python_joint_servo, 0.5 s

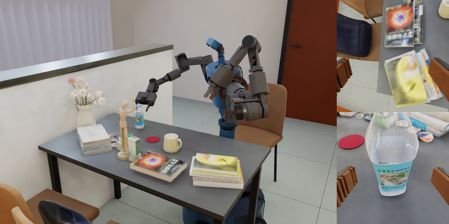R joints -8 39 -72 151 43 -88, 513 -214 114, 32 82 -47, 93 -37 0, 68. L joints -98 9 -115 -126 131 -8, 214 482 413, 57 -1 -82, -53 -77 -36, 68. Camera 542 1773 815, -10 -93 -34, -99 11 0
right.servo_j([-0.144, 0.680, -1.259, 2.642, 0.757, -1.530])
right.gripper.move(0.068)
left.servo_j([-1.716, 0.153, -2.010, -2.200, 2.288, -0.145])
left.gripper.move(0.068)

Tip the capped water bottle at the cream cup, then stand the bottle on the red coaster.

right.servo_j([-0.156, 0.749, -1.221, 2.624, 0.725, -1.517])
right.gripper.move(0.067)
